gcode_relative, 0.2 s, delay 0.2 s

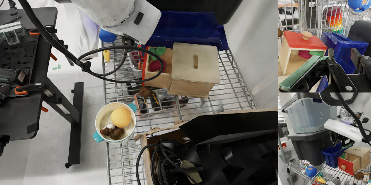R 657 -43 206, 15 50 -85, -20 86 47, 36. Camera 658 -428 584, 3 45 -89, 100 -6 0

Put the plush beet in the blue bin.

G91 G1 X13.0 Y-3.3 Z-12.0 A1.4 B-0.5 C0.0 S36.4
